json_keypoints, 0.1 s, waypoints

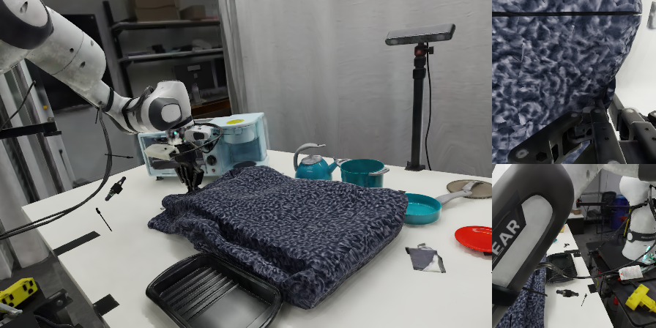R 649 341 28, -1 0 -100, 0 100 0, 13. Camera 168 -477 394, 63 71 -31, 71 -69 -15
{"arm": {"points": [650.4, 340.9, 148.4, 649.2, 324.5, 28.4, 649.2, 357.0, 28.4]}}

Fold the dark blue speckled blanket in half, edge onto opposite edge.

{"arm": {"points": [638.8, 332.8, 210.4, 638.4, 322.1, 90.4, 638.3, 342.1, 90.3]}}
